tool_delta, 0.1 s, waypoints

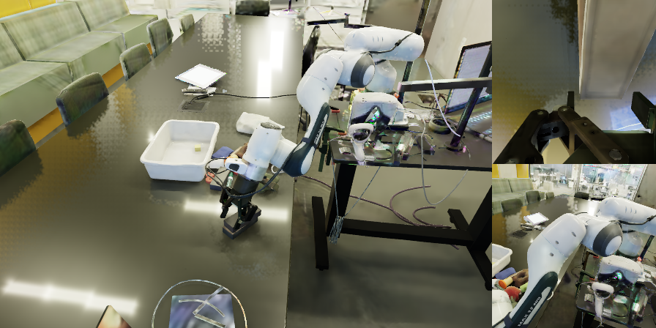R -52 773 767, -39 85 -35, 67 0 -74, 66. Camera 833, 0 58 82, 100 0 0

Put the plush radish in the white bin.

R523481421514503525510
